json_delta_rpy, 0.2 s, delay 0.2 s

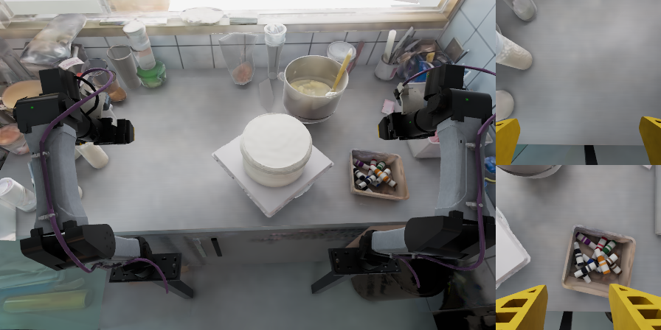R 279 -382 296, 47 1 -88, 4 -100 0, 45. L 277 388 306, 47 2 -88, 3 -100 -1, 93. Camera -176 32 882, 52 -2 -85, -3 -100 0

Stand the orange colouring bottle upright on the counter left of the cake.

{"right": {"position": {"x": -1.8, "y": -18.5, "z": -51.4}, "rotation": {"roll": -2.9, "pitch": 9.2, "yaw": 4.0}, "grip": 0.32}}
